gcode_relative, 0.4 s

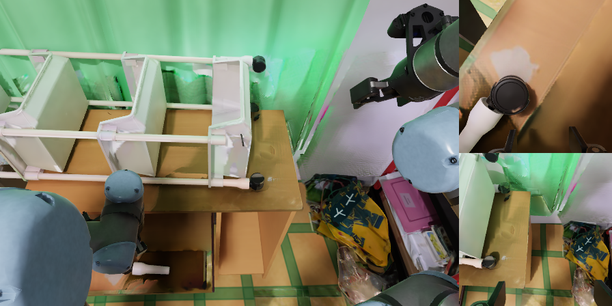R 376 -360 412, 46 0 -89, 1 -100 1, 88. L 308 194 -32, 2 15 -99, 84 52 10, 55. Camera -56 -12 847, 60 -9 -80, -9 -100 4

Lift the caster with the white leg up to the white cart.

T2 G91 G1 X-34.6 Y-41.5 Z5.9 A-0.8 B3.0 C-19.6 S53.8
